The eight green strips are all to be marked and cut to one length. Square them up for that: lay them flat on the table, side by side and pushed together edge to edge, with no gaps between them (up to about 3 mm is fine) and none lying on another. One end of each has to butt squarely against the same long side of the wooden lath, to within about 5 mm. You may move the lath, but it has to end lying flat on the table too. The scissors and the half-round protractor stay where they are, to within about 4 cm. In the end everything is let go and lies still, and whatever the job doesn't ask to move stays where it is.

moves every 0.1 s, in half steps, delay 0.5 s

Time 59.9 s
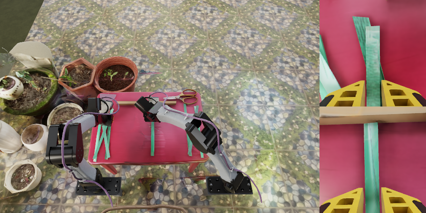C562 R486747364494591541600506501025 L423748362510589544598499478013

R500484500502500502500 L501488488
R502468500 L511468489
R504454500 L523446490496498500490
R520448498500504500500 L547436493498494498490
R534446498 L572426500504492496490
R536456498498506496500 L572430506509490495490
R553472496498508496500 L572440506507486495490
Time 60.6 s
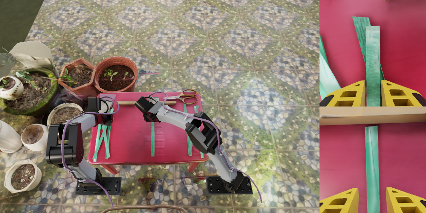C562 R486745364494591541600507501025 L423748361510590542598499478013

R570490489497508492500 L574450506507480495490
R580502488495508491500 L582450507509480493490
R583500495499510494500 L587454509509480493490
R581500499500510496500 L586458509509478491490
R576500500502508496500 L583462511507476493490
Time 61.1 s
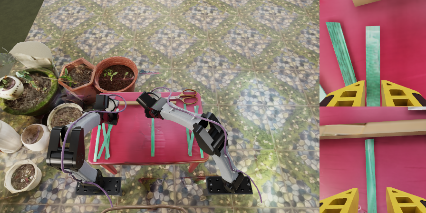C562 R489734365492589544600509499025 L434743360510592538598499478013

R574502504504506498500 L586474509505476492490
R574504506506506499500 L586484507503476494490
R572506506506506499500 L580486505503478494490
R572506508506506499500 L578486506503478494490
R574510508506506499500 L574486508505478492490
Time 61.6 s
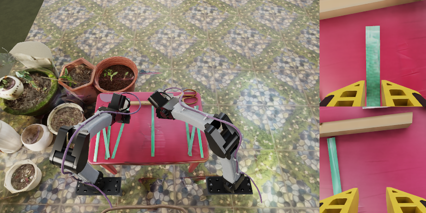C562 R508734362500591541599504490025 L454738360509591541599497484013

R568510507506506499500 L566488507505480492490
R568512507506506499500 L558496506505482494490
R567514509506504499500 L553502508505484494490
R553514508506502499500 L541502508504486496490
R547516509504502498500 L531504509504488496490
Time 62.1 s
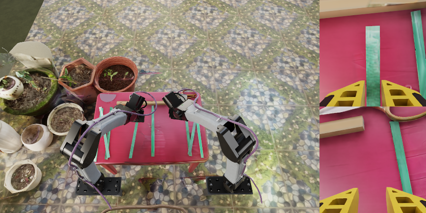C562 R525735361505591542599503483025 L470739361508591541600495492013

R537518508504500498500 L523500514507490495490
R535518508504500498500 L518500516509492495490
R521514506 L518492516511494493490
R513514507 L520488520511494493490
R507516509504498502500 L518488520509496495490
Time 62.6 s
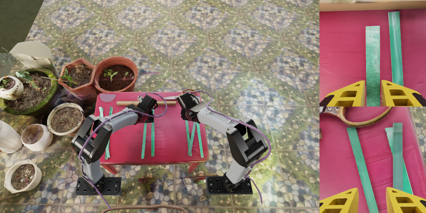C562 R538737361508590543598502478025 L477744361506592540600495497013

R511520507 L516490520507496495490
R512520505 L518488522509496495490
R506518505502498500500 L516482522509496495490
R500518504 L515482526509496495490
R497520506 L515482528509496495490
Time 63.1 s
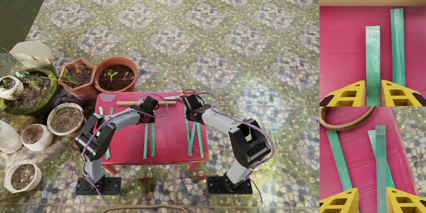C562 R544740361510589544597501476025 L478747361504592539600496499013

R498526504 L513484528509496495490
R500526502 L512484523509498495490
R500524502 L512482519509498495490
R500522502 L512482519509498495490
R500522502 L512480519509498495490
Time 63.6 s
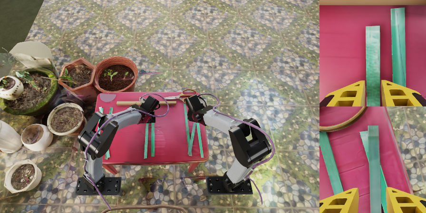C562 R546742362510589545597502476025 L479748363504592539600496499013

R500522500 L510480517509498495490
R500522500 L510480517509498495490
R500522498 L508482515507498495490
R500522496 L507484513506498497490
R500516496 L505488509
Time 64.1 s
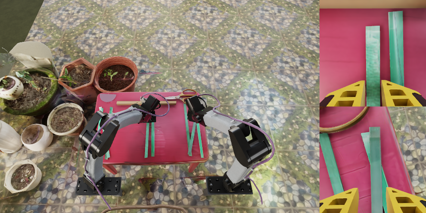C562 R546742362509588546597502476025 L479749363504592539600496499013

R500508498 L502492504
L500494502
L500494500
L500494500
L502494500
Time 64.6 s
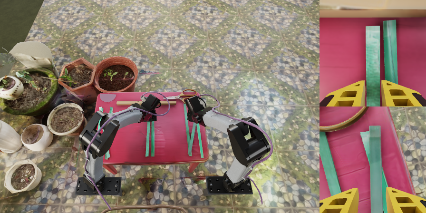C562 R546744362510589545597501477025 L480747365505591541600495499013

L502494500
L502496500
L502496500
L500496500
L500496500
hold
L500496500
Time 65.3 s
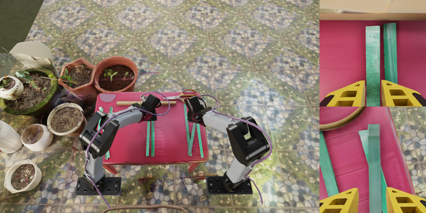C562 R546745362510589545597501477025 L480747366505591542600495500013

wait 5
L502496504
L501496506
L501498508
L499500508
L495504506
L496506502
L494510499
L492510499
L494510499
L494510499
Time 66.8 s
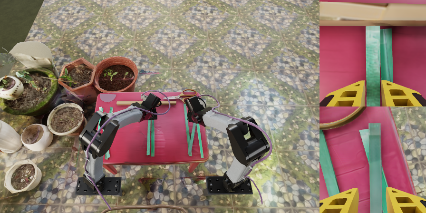C562 R546745362509589545597501477025 L481746367506590543600493499013

L494510499
L496510498
L496510496
L498510496
L498510496
L498510496
L498510496
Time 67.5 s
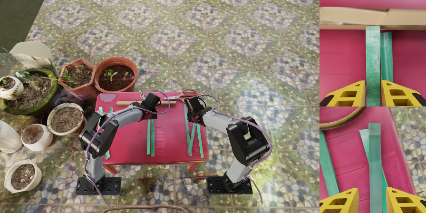C562 R546745362509589545597501477025 L481745368506590544600493500013

L498510496
L498508496
L500506496
hold
hold
hold
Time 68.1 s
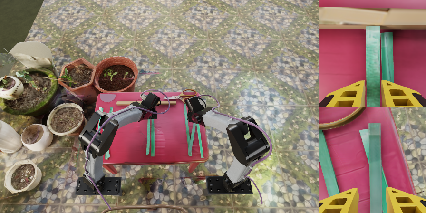C562 R546745362509589545597501477025 L480746367506590543600494500013

L500502498500500498514
L500502498500500498514
L500502498500500498511
hold
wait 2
R500502500 L500492500
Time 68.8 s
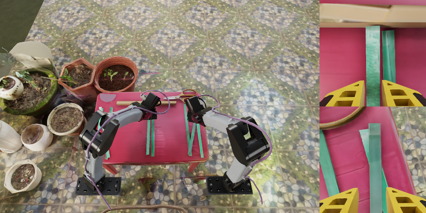C562 R546745362509589545597501477025 L480746367505590543600494500025

R500506500 L500484500504500496500
R500508500498502500500 L496462500
R502512498 L490442499504498498500
R500510500 L466426498504494498500
R500506502498500500500 L444414498506492499500
R500504502 L444422500506492499500
R500504502 L431444491504494502500
R500502504 L422470482500494504500
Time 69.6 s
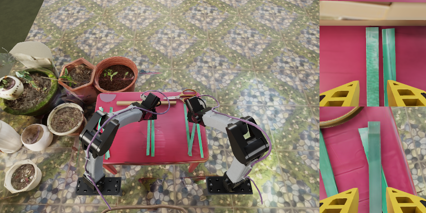C562 R546746362510590543597500477025 L479745367505591542600494500025

R500502504 L408480476497494506500
R500502504 L433478483500496504500
R498502504 L439474487504496502500
R498502504 L435476489504496502500
R498504504500500502500 L419480485504494502500
